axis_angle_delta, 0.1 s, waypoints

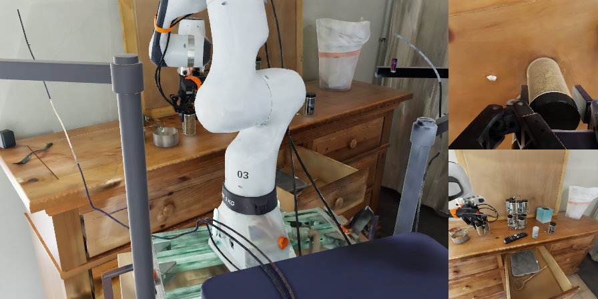R 600 6 61, 17 3 -99, -18 98 0, 49. Camera -741 288 506, 88 -27 -38, -29 -96 0

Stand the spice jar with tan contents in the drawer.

position: 0.5 -0.1 -0.4; rotation: -0.06 -1.00 0.05 0.3; gripper: 0.3
